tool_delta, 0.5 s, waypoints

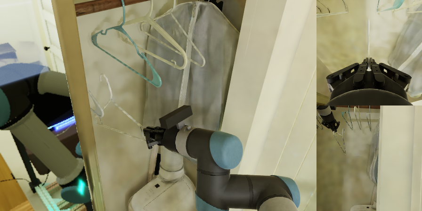R -26 494 590, -62 39 68, 74 0 67, 7. Camera 1202, 0 56 83, 100 0 0

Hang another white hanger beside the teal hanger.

R586455429503552500493
